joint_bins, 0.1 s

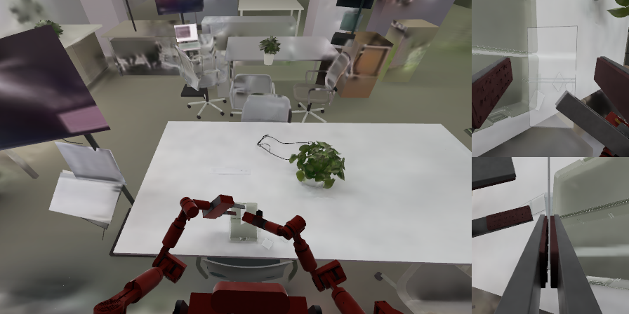R joints 143 -98 -116 -87 25 87 53, 494 -5 162, 57 50 -65, -1 -79 -62, 1. L joints -127 -99 118 -91 -40 81 -54, 532 36 168, 26 -75 -60, 5 -61 79, 68. Camera -63 16 1156, 71 3 -71, 3 -100 -1

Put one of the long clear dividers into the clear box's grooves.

129 129 127 128 129 128 129 0 128 128 128 128 128 128 128 185
